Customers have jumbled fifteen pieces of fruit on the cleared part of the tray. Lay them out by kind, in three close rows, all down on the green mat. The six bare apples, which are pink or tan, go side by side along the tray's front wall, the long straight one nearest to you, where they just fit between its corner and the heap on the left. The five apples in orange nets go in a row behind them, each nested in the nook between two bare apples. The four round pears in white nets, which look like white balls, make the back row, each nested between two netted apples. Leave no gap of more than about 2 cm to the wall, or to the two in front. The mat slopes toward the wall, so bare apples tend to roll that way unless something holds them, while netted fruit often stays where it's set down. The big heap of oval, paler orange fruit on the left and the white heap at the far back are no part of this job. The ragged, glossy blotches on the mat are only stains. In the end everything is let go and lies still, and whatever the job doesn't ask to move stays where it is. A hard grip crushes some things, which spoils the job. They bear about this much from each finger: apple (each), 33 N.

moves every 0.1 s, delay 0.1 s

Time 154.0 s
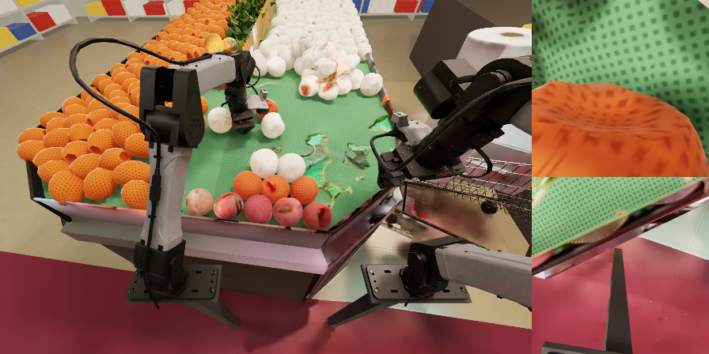C550 R569595324496598519598500520093 L470618411492593536530536412094

L501504497
L501503497
L501503496
L501503496
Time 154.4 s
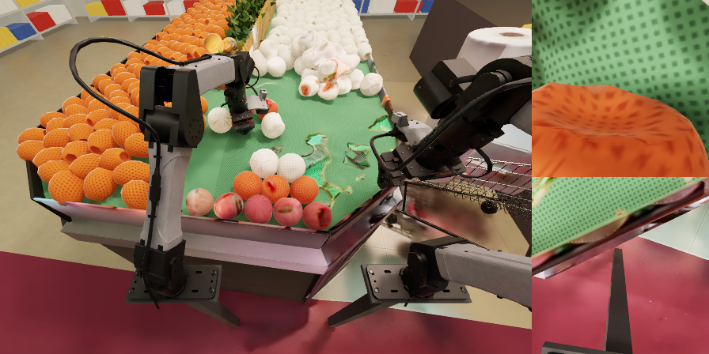C550 R569595324496598519598500520093 L470618411493593536530536412094

L501502496
L501501497
L501501498
L501501498
L501501498
L501501498
L501501498
L500501498
L500501498
L500501498
L500501498
hold
L499501498499500500495
L500500498499500500495
